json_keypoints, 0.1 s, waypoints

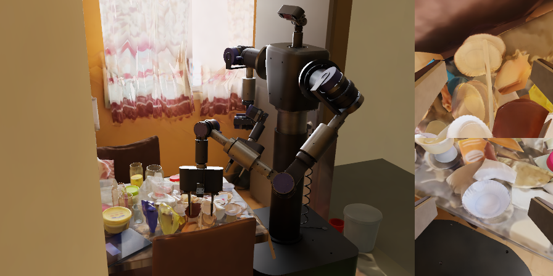R 229 -22 81, 63 29 -72, 42 -91 0, 85. L 525 353 129, 8 19 -98, 92 -40 0, 71. Camera 978 1677 932, -32 -88 -34, -94 34 0
{"right": {"points": [152.6, -56.7, 167.2, 206.9, 26.1, 81.3, 250.7, -69.6, 81.2]}, "left": {"points": [514.8, 330.1, 246.5, 566.5, 335.2, 129.1, 482.9, 371.5, 129.2]}}

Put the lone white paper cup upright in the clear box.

{"right": {"points": [162.3, -54.0, 152.8, 216.8, 28.4, 66.7, 260.0, -67.5, 66.5]}, "left": {"points": [513.7, 325.9, 230.5, 562.8, 332.5, 113.0, 484.1, 366.8, 113.4]}}
